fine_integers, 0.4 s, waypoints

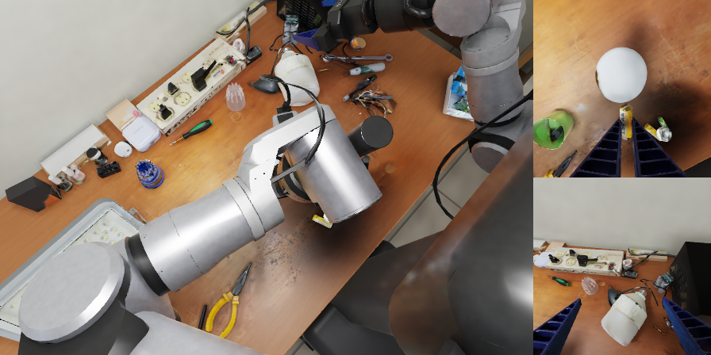R 444 -203 244, 81 16 -56, 18 -98 -2, 103. L 266 29 118, 25 -16 -96, -52 -85 0, 14. Camera 154 213 720, 24 -25 -94, -71 -70 0
44413,-20282,24394,-26764,-2227,-14210,10340,26599,2867,11751,29128,-8261,4416,1350

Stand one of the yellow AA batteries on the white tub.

44413,-20282,24394,-26764,-2227,-14210,10340,30513,3546,14556,25081,-10505,9123,668
